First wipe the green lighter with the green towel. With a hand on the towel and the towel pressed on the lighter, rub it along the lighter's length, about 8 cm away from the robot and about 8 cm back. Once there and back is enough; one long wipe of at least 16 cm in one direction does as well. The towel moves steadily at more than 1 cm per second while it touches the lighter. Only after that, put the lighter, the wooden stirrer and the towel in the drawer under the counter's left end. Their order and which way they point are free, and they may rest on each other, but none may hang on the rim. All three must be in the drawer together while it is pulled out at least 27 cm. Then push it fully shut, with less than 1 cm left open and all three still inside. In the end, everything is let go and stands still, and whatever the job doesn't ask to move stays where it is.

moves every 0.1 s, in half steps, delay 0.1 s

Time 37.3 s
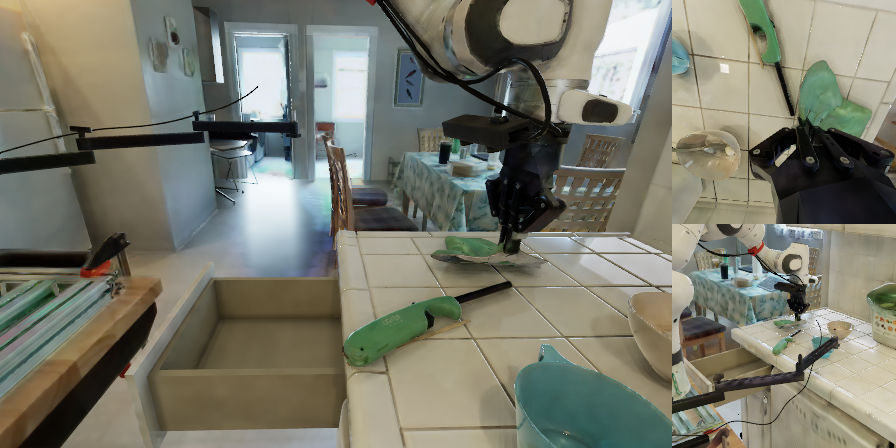C521 R565551358499600500484500599009e458435336

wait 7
R454502511500518500492
R403504521500534500492
R354504524500552500492
R320500525500560500492
R297496509500572500492
R283494491500580500492
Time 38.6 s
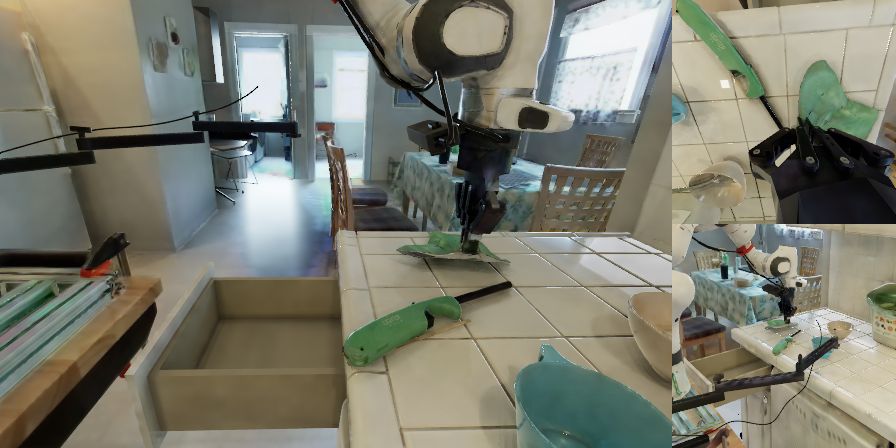C521 R549553362499600500507501600009e450426338

R279494478501586499492
R277494471504590498492
R279494472504592498492
R283492474506592500492
R300506476507588498492
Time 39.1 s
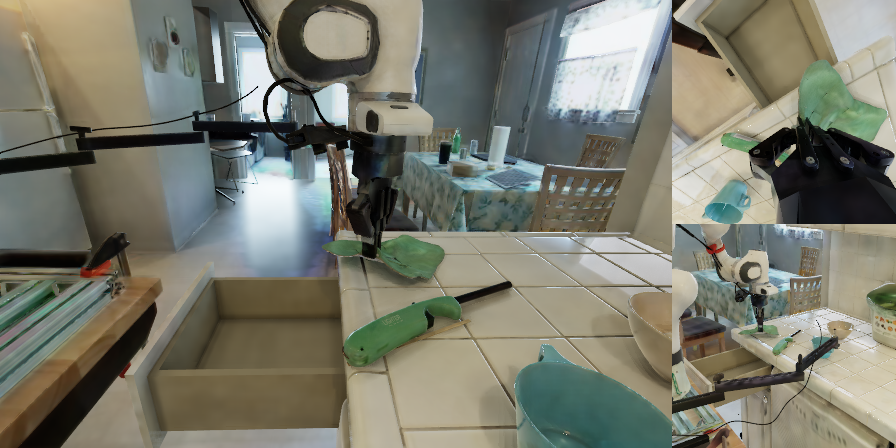C521 R511555361499600497555502583009e431410337

R318522477506584497492
R355552479504560498492
R388576479504538498492
R423604482504522498492
R447628483501512499492
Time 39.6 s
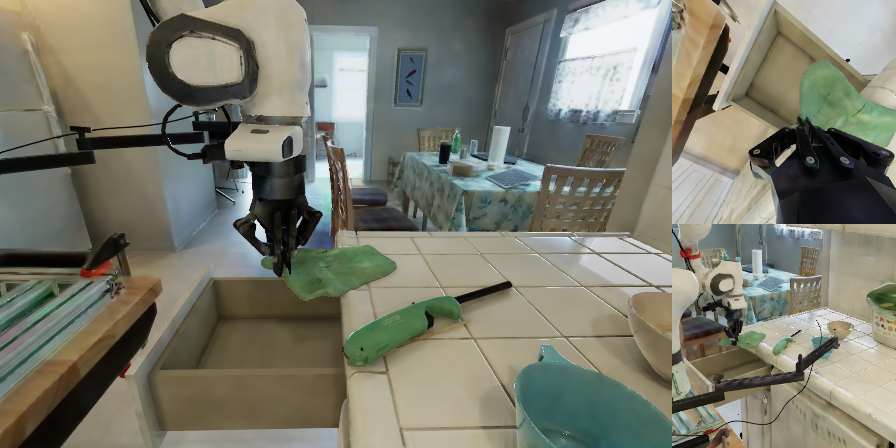C521 R479563358499600500582501557009e422405334

R463648478499506499492
R468662475
R473664480
R474664487
R484648493
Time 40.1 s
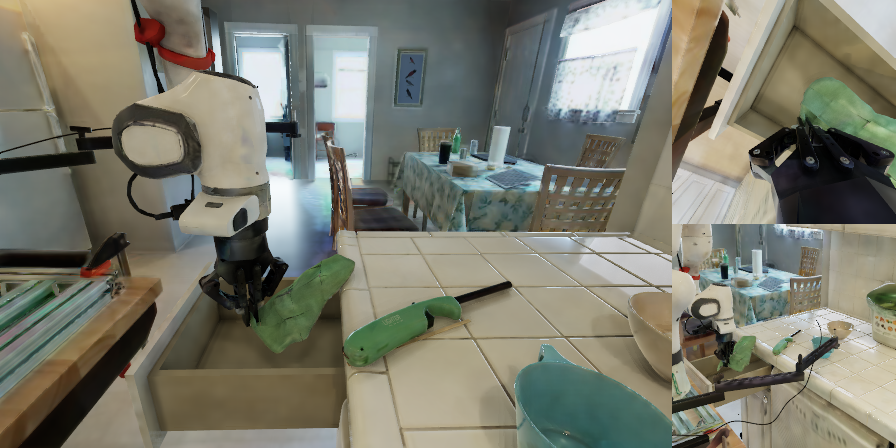C521 R468585355501600501583499556009e437417341

R489634495499506501492
R500598497499506501522
R506568500499504501522
R513542501500502500521
R514526500500502500512
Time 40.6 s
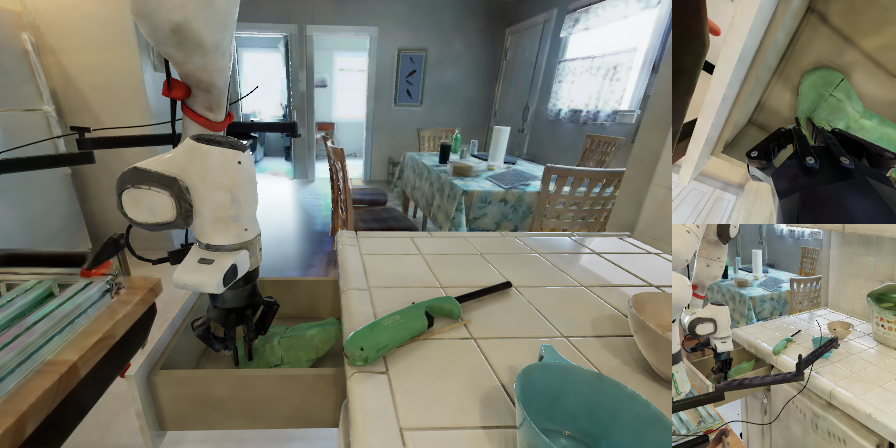C521 R464601355500600500584500554023e455434341

R514518497e509516505
R513518493
R510518490
R505516489
R501512496
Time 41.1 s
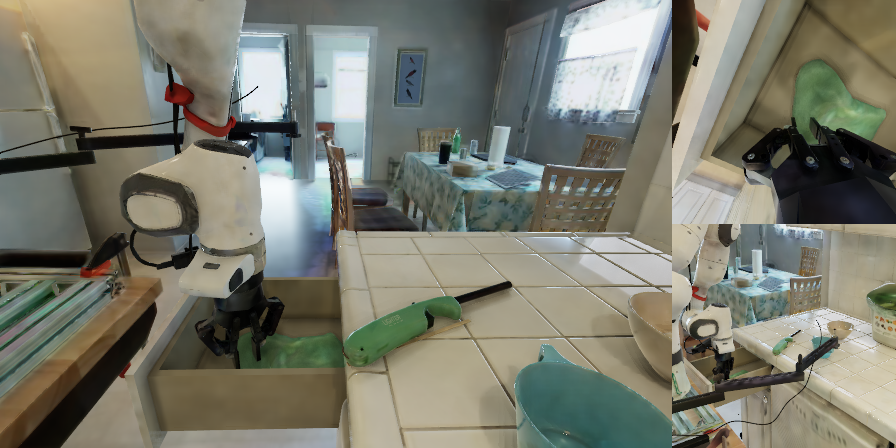C521 R465603355500600501584499555031e456436341

R500506500
hold
R497496503
R499438501
R501382501
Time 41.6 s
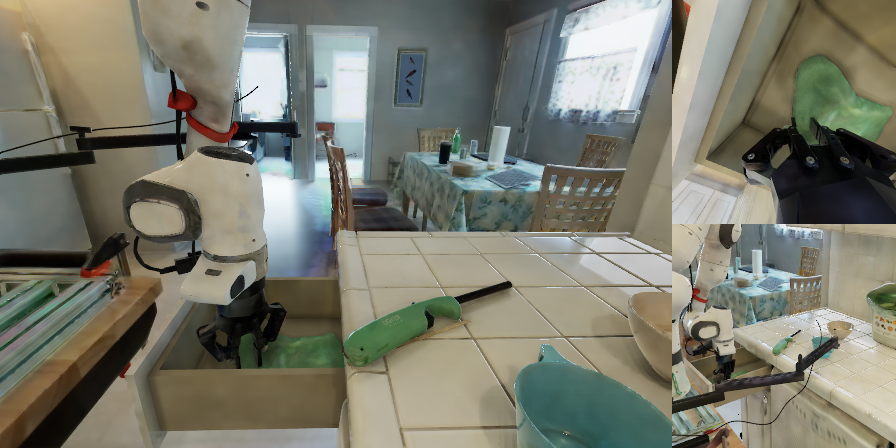C521 R466604354500600501585500553031e455436341

R506328500500480500506
R503288497500460500506
R497270494501440499506
R486270492503424500500
R491298480506416503500
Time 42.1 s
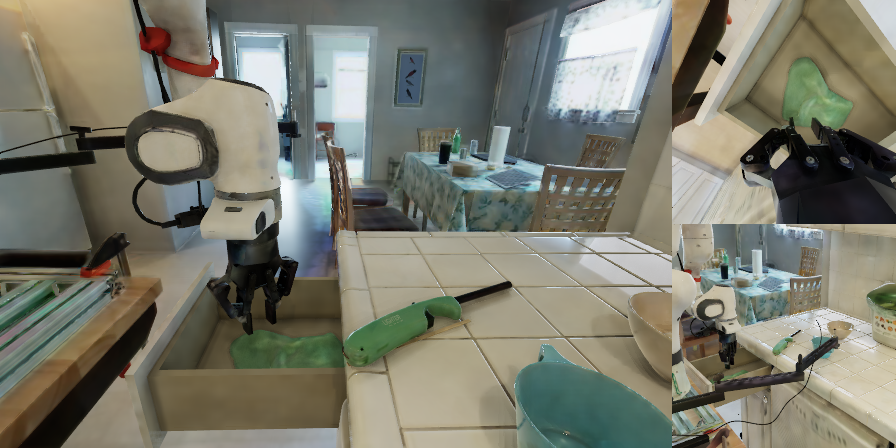C521 R473580355501600498572501569038e434415341

R500328467506416505500
R528370455506416505509
R557400449506414505509
R585430448506410505511
R609448446504408504505
